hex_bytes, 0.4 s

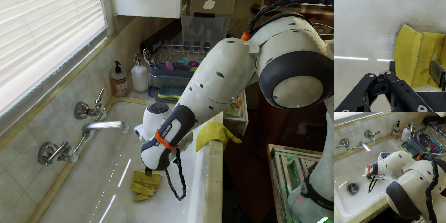R -71 765 513, -12 99 1, -12 0 -99, 55. Camera 828, 0 66 75, 100 0 0

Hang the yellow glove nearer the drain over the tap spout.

7FD81182380280381A612
